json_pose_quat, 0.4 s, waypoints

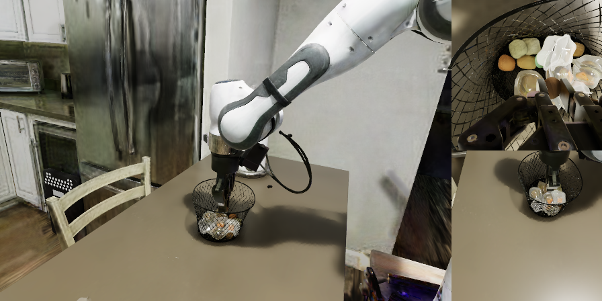R 553 -78 70, -2 -3 -100, -11 99 -2, 20. Camera 276 577 481, 37 -87 -33, -91 -41 6
{"arm": {"position": [0.553, -0.078, 0.070], "rotation": [0.009, 0.054, -0.998, 0.013], "gripper": 0.020}}

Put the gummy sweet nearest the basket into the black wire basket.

{"arm": {"position": [0.557, -0.081, 0.054], "rotation": [0.001, 0.058, -0.998, 0.002], "gripper": 0.000}}
